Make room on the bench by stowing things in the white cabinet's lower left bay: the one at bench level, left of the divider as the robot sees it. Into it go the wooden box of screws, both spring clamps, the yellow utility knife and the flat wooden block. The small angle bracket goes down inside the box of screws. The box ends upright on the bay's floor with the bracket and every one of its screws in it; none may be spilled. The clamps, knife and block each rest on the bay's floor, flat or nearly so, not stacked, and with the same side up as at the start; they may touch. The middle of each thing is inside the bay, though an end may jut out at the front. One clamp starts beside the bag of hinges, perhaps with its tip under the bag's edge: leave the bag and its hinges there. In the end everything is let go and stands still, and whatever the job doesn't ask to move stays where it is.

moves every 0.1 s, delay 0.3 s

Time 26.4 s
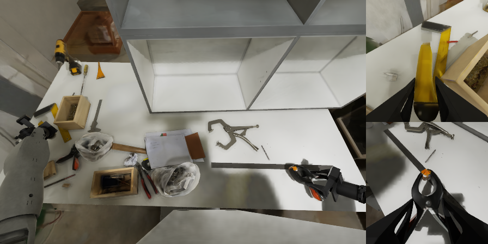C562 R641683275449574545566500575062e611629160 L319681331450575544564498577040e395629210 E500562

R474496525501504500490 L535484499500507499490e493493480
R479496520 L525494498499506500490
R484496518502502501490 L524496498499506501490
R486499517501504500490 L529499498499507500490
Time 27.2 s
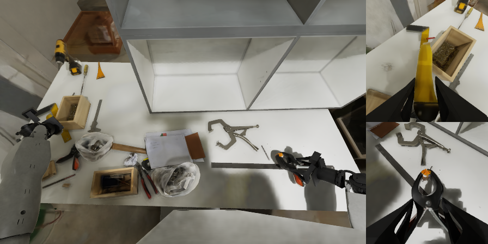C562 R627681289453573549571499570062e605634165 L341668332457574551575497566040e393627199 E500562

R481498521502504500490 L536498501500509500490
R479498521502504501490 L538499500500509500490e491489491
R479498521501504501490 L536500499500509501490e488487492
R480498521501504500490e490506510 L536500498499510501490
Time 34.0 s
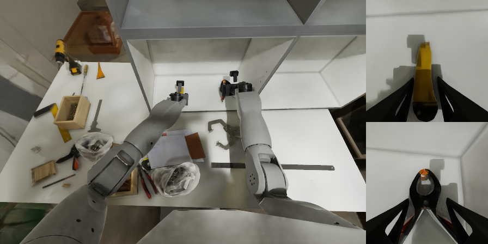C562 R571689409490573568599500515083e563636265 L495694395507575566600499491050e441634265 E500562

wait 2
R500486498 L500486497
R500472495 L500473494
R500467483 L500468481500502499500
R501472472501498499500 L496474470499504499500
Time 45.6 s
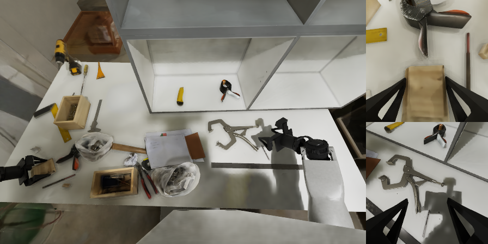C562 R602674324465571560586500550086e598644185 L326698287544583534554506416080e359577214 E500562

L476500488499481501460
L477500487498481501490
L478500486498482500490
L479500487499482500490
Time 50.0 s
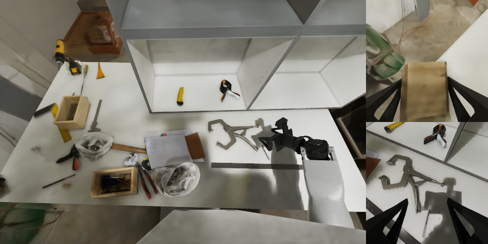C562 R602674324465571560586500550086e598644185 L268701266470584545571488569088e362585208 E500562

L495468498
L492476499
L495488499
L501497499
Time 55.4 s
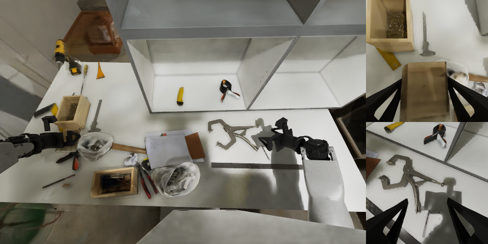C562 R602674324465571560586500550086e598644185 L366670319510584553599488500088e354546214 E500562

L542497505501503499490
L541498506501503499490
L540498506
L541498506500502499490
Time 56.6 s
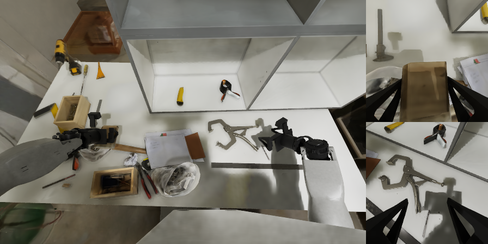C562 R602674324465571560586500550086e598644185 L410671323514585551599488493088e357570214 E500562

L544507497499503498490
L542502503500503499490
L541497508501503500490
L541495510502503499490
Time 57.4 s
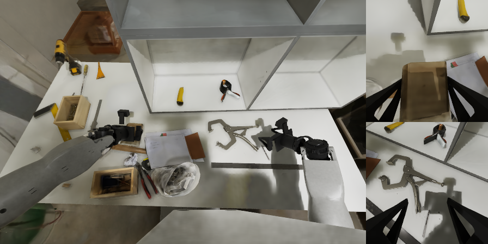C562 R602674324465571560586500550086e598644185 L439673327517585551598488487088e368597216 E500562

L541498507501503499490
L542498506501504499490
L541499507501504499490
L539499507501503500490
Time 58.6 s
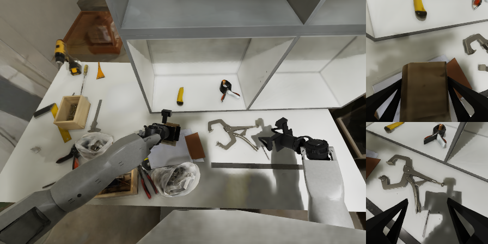C562 R602674324465571560586500550086e598644185 L485678330524585547596488475088e393625230 E500562

L535500519
L535501520501502500490e527506528
L533500525e526502531
L527498533501500500490
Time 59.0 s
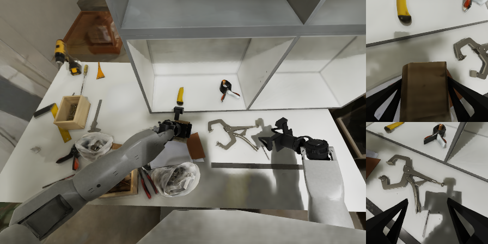C562 R602674324465571560586500550086e598644185 L498679335525585547595487473088e403630238 E500562

L522497537
L520498537501498500490
L519499536e523495530
L516499537501499500490e521492531
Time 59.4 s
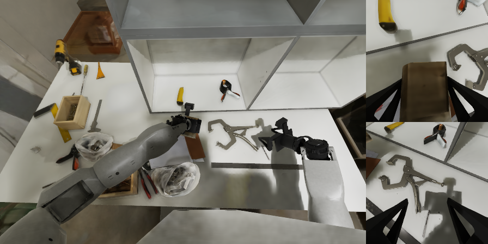C562 R602674324465571560586500550086e598644185 L509682344525585546595487472088e413632248 E500562

L511498540501498500490
L506497543501496500490
L507498542501496500490
L508498540501497500490
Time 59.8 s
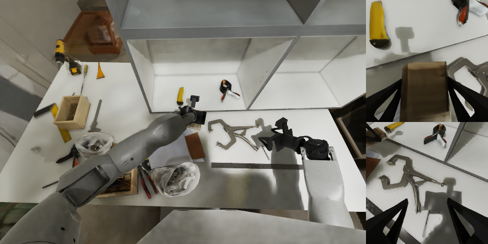C562 R602674324465571560586500550086e598644185 L516684357524585547596487473088e423632258 E500562

L508498540501498500490e520487528
L506497541501497500490e520485528
L504496543501497500490
L506496541501497500490
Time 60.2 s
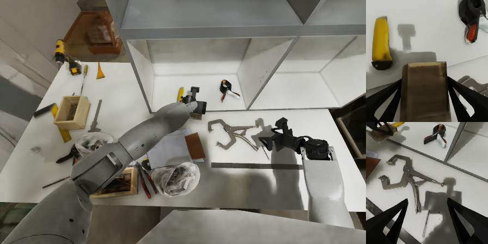C562 R602674324465571560586500550086e598644185 L517685372522585548597487478088e431629267 E500562

L507497536501497500490
L506496525
L506501518
L504505516
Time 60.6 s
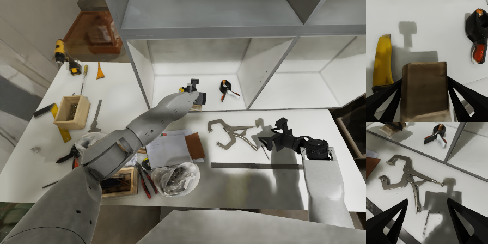C562 R602674324465571560586500550086e598644185 L518686387520585549598487483088e439625276 E500562

L499508516501499501490
L501503513
L503502508
L503503504
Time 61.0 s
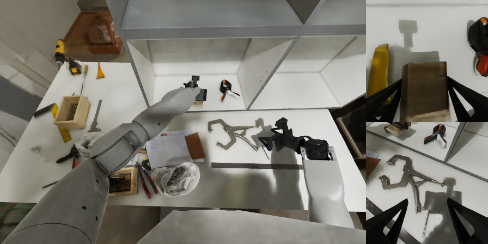C562 R602674324465571560586500550086e598644185 L519689394519585549598487484088e446622281 E500562

L502504503e502494505
L500505502e501494505
L499503504
L499501505
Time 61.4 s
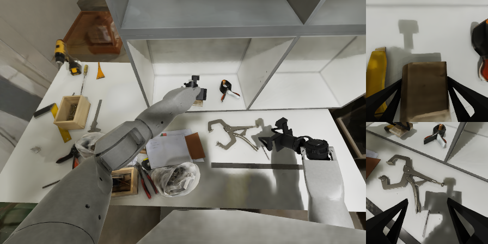C562 R602674324465571560586500550086e598644185 L520691397519584550598487484088e448621283 E500562

L499500504
hold
L500499501500499500514
hold
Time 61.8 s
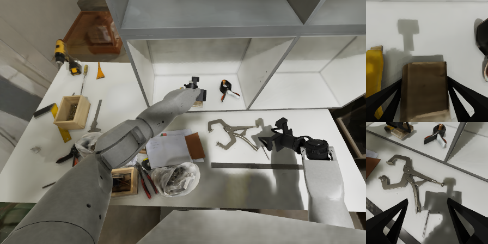C562 R602674324465571560586500550086e598644185 L519694397519584550598487484088e449620284 E500562

hold
hold
hold
hold
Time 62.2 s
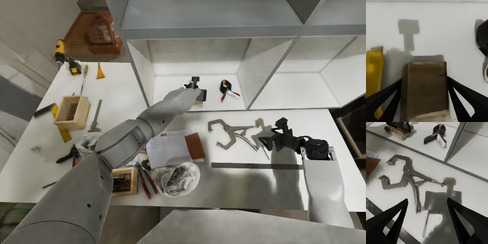C562 R602674324465571560586500550086e598644185 L520694397519584550598488485089e449620284 E500562

hold
L499486497
L499472494
L501468482501502500500
L495476472
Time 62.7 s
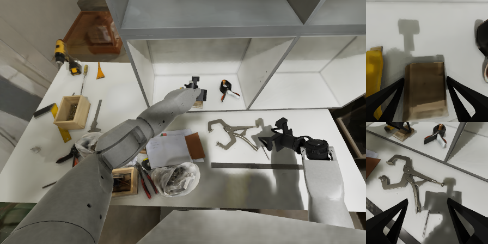C562 R602674324465571560586500550086e598644185 L520693397518584550598488485089e449620283 E500562

L494489476
L493501470500502502500
L492501465501502503500
L498496459502503502500
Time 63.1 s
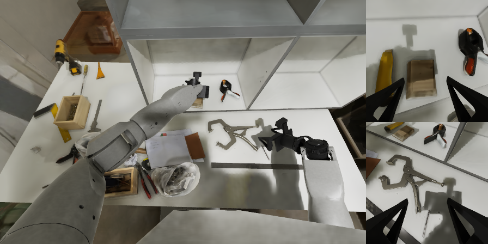C562 R602674324465571560586500550086e598644185 L520680392519583552598487484089e441622280 E500562

L493498459501503502500
L492499460501502502500
L491498461501502502500
L491497461501502502500
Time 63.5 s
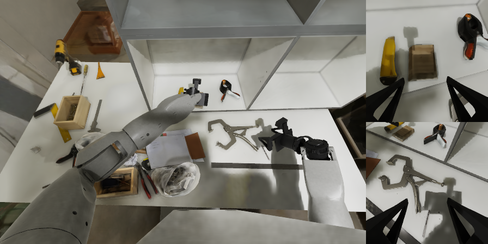C562 R602674324465571560586500550086e598644185 L518680379518583553598491481089e433625273 E500562

L490497460501503502500
L488497461501502502500
L484497463501502502500
L481496465501503501500
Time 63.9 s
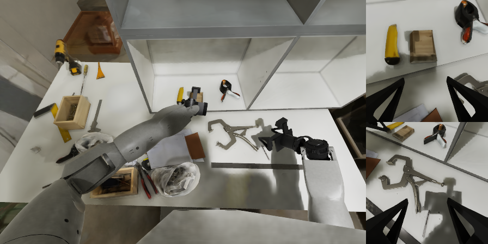C562 R602674324465571560586500550086e598644185 L515679365517582554597494478089e424628265 E500562

L478496466502503502500
L472496470502502502460
L471497471501502502460
L469497473500502502462e470492473
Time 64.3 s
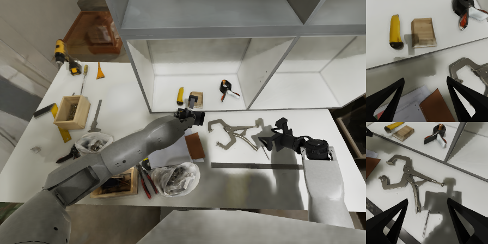C562 R602674324465571560586500550086e598644185 L510678351518582555597496475089e414628257 E500562

L466496478500502501483e469490474
L465498478500503501500
L463498480500503502500
L460496485
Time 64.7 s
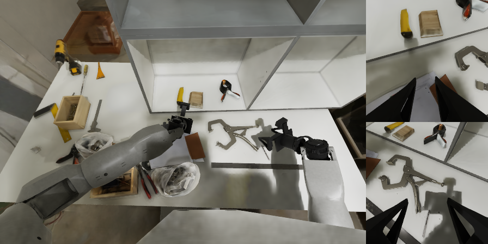C562 R602674324465571560586500550086e598644185 L499676341518581556596498473038e401625248 E500562

L461496488500502501500
L461496490
L459496490501502501500
L460496490
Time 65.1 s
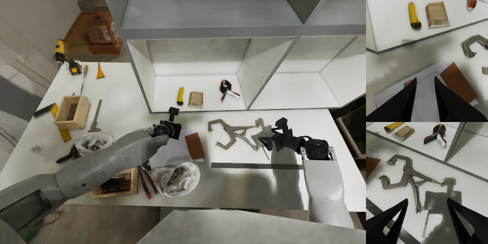C562 R602674324465571560586500550086e598644185 L486676334519582554595498469037e389618240 E500562

L459496490500502502500e474474480
L459496491e476474480
L462497488499502501500
L462499486
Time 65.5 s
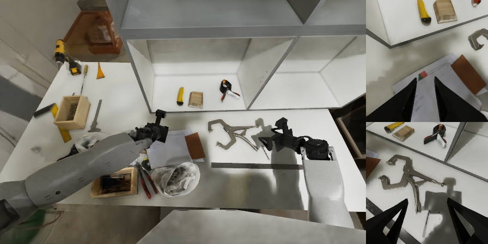C562 R602674324465571560586500550086e598644185 L472675331521581555594498466037e378608234 E500562

L460497489500502502500
L460496490500503502500
L460495490
L460496491500502501500
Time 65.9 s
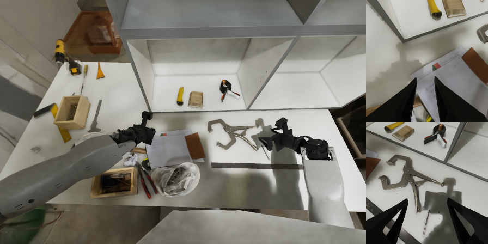C562 R602674324465571560586500550086e598644185 L457674327522582553593498464037e370597227 E500562

L461496490500503501500
L460497490500503501500
L458498490500503502500
L458498490500504502500
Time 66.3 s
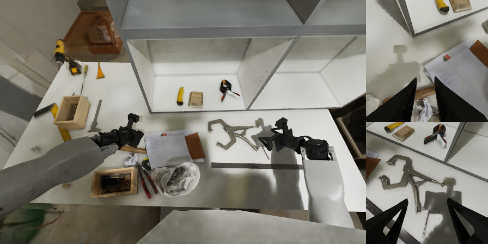C562 R602674324465571560586500550086e598644185 L444673324524582553592498461037e363585222 E500562

L460497490500504502500
L460498490499504502500
L460499490499504502500
L460499490500504501500
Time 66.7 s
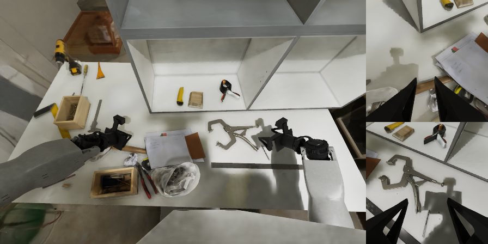C562 R602674324465571560586500550086e598644185 L429672321527581552590498456037e358572218 E500562

L460499489500505501500
L459499489499506502500
L460499490499506502500
L460498491500506502500
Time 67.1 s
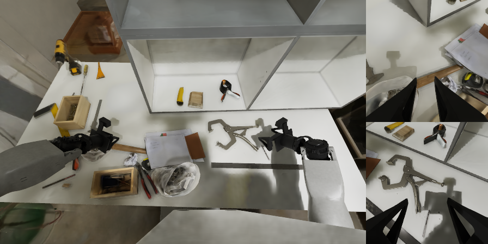C562 R602674324465571560586500550086e598644185 L415671318531581550587498450037e355562215 E500562

L461500490500506501500
L461500490499506501500
L461500490499506502500
L461499491500507502500
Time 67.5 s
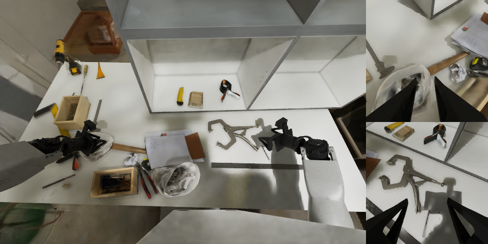C562 R602674324465571560586500550086e598644185 L400671314535581547581499442037e354554212 E500562

L461500490500507501500
L461500490500507501500
L461500490499508501500
L462500490499508501500
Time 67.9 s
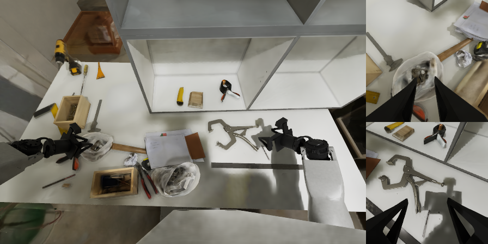C562 R602674324465571560586500550086e598644185 L386671311539582543575499434037e354549211 E500562

L462501491500507501500
L463500491500507501500
L463501490500507501500
L463503491500508501500
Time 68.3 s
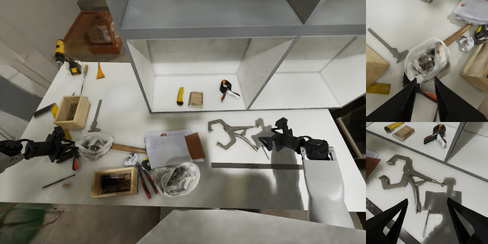C562 R602674324465571560586500550086e598644185 L371671307543582538567499426037e354548211 E500562

L465506492500507501500
L472508493500506501500
L483505496500504500500
L494510498
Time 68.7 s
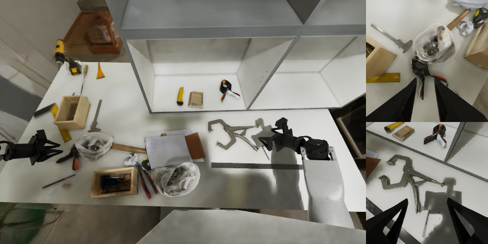C562 R602674324465571560586500550086e598644185 L355670303546583533559500419037e354549211 E500562

L500514500
L504516501
L503514500
L501511500
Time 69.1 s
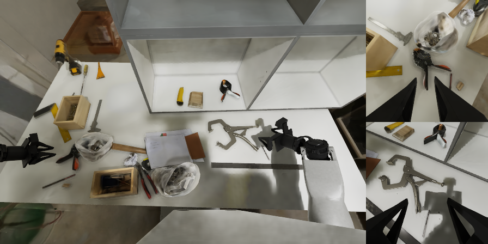C562 R602674324465571560586500550086e598644185 L348674301547583530555500416037e354554212 E500562

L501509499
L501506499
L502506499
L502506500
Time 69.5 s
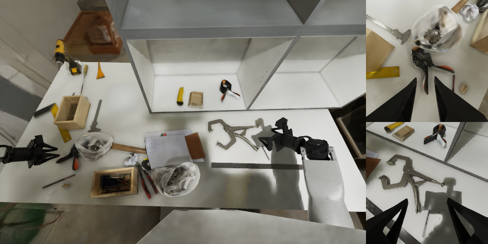C562 R602674324465571560586500550086e598644185 L348679301547583531555500416037e355558213 E500562

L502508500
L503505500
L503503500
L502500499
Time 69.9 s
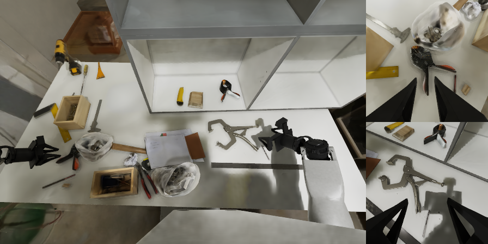C562 R602674324465571560586500550086e598644185 L348681301547583531555500416037e355560213 E500562

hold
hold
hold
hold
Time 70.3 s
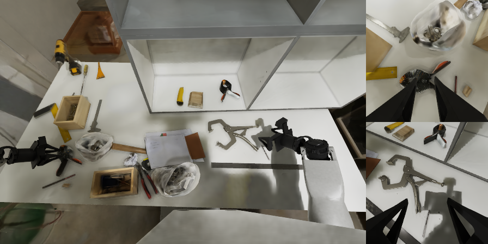C562 R602674324465571560586500550086e598644185 L349682301547583530554500416037e355562213 E500562

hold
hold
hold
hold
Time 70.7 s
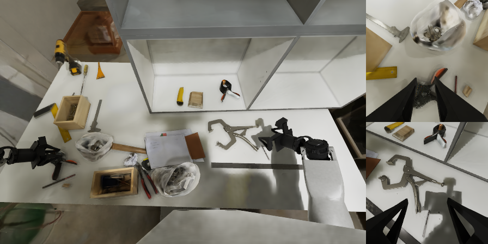C562 R602674324465571560586500550086e598644185 L349682301547583531555500416037e355561213 E500562

hold
L498500498500494500500
L496500495500487500500
L496500489499483500500
L493499486498482500500
L493498488499481500500
L493499490499481500500
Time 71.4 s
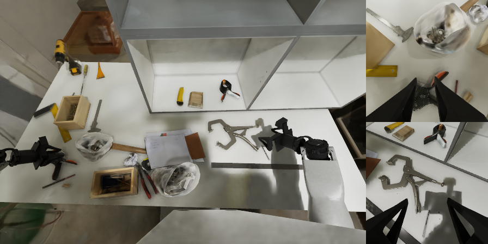C562 R602674324465571560586500550086e598644185 L349683301544582537564500423037e355559212 E500562

L495500488499481500500
L495499489499481500500
L495499488499481500500
L494499489500481500500
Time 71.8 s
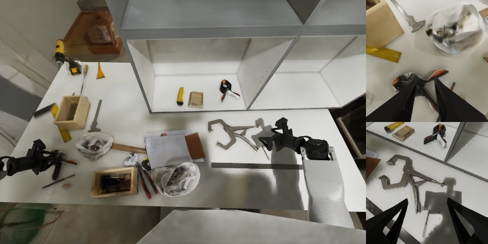C562 R602674324465571560586500550086e598644185 L346683297532582547582500443037e354552210 E500562

L495499489500481500500
L495499489499481500500
L496499490499482499500
L496499492500484499500
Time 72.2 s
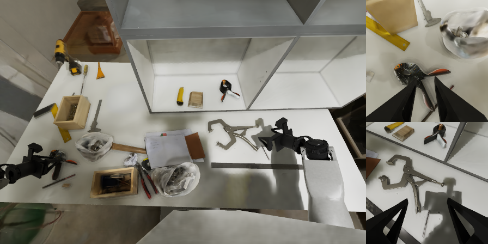C562 R602674324465571560586500550086e598644185 L344684294518582554595500468037e354547209 E500562

L497499493500489500500
L498499494500489500500
L496499494500487500500
L496499494500488500500
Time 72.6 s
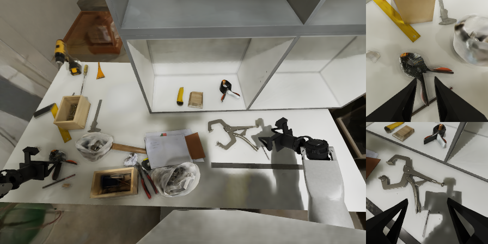C562 R602674324465571560586500550086e598644185 L342684290505582556600499492037e354544208 E500562

L498499496500491499500
L499498498500493499500
L498498499500497500500
L499498499
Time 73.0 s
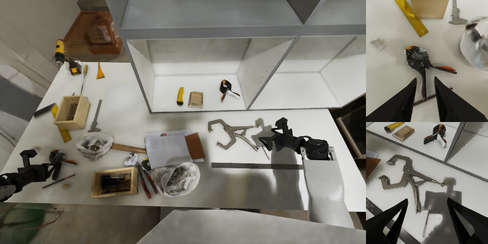C562 R602674324465571560586500550086e598644185 L341685287496583556600500508037e354543207 E500562

L499498500
L499498500
hold
hold
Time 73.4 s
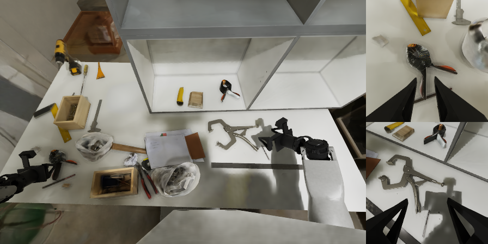C562 R602674324465571560586500550086e598644185 L341685286494583555599499512037e354543207 E500562

L497509502
L494520503
L494526503500499500500
L503529502
L505523501
L502517500
L501510500
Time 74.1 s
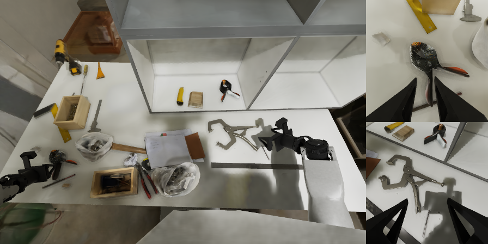C562 R602674324465571560586500550086e598644185 L337691287492583555599500513037e354548208 E500562

L499506500
L498502501
L499501501
L500500500500500500463
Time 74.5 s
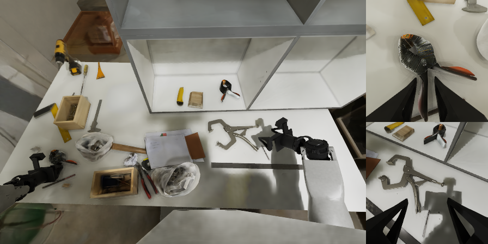C562 R602674324465571560586500550086e598644185 L340697287494583555599499513037e354555208 E500562

L500499500500500500463
L499499501500500500477
L499499501500500500481
L499490500500500500481
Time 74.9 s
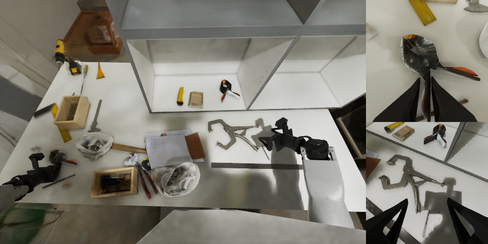C562 R602674324465571560586500550086e598644185 L339697287493583555599499513022e354555208 E500562

L500481500500500500481
L501465500
L496450501
L493443502
